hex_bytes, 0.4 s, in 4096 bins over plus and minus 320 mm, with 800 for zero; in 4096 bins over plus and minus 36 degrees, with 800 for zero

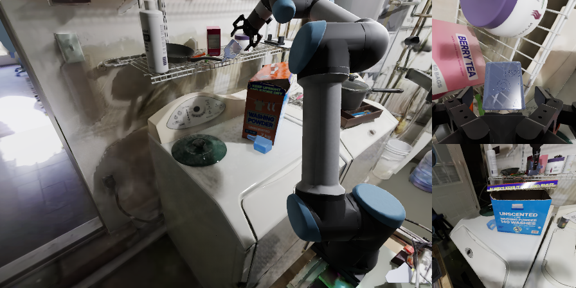R 115 176 1113, -53 78 33, 72 62 -31, 85. Camera 558, 1 57 82, 100 -2 0

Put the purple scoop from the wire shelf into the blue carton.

7FF800859800800800004
